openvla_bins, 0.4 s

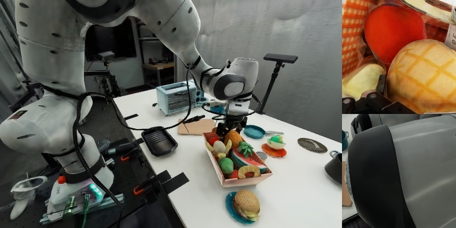R 272 116 596, 6 87 49, 92 -24 32, 88. Camera 518, -5 -87 -49

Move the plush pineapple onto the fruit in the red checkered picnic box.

127 128 128 128 128 128 255
